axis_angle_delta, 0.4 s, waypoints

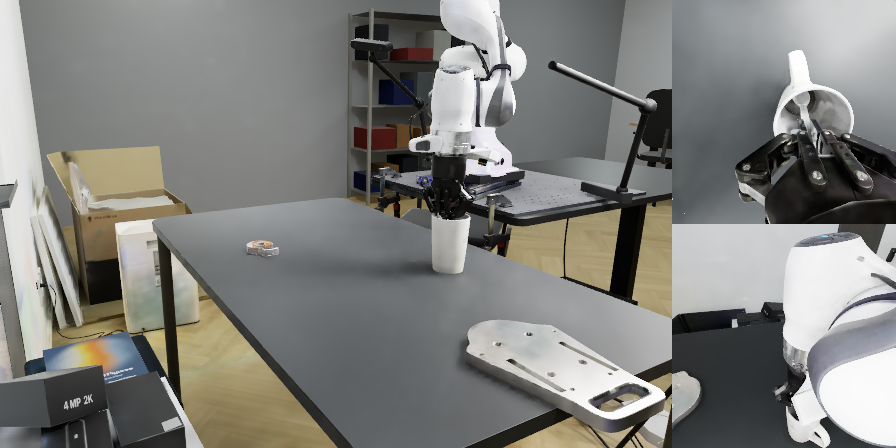R 458 360 101, 0 0 -100, -11 99 0, 12. Camera 1274 1206 417, -51 -82 -26, -85 53 0

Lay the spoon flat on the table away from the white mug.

position: 0.2 -0.9 13.2; rotation: 0.24 0.62 -0.74 2.7; gripper: 0.0
